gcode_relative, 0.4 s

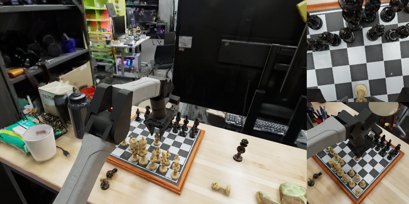R 496 -41 65, 29 -4 -96, -16 -99 -1, 41. Camera -73 -256 566, 81 33 -49, 39 -92 3

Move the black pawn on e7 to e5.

G91 G1 X3.7 Y-1.2 Z1.0 A0.1 B-0.2 C0.1 S38.3
